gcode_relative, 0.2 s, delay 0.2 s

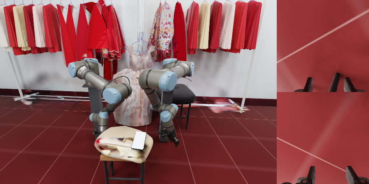R -294 -380 218, 9 -30 -95, 89 46 -6, 53. L -352 208 168, -39 1 -92, 77 -55 -33, 53. Camera -1245 -116 1074, 92 3 -38, 4 -100 0

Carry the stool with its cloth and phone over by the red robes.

T1 G91 G1 X-1.9 Y-9.1 Z1.2 A2.3 B-0.4 C1.2 S53.1
T2 G91 G1 X8.7 Y-43.1 Z19.3 A6.5 B9.8 C5.8 S52.8
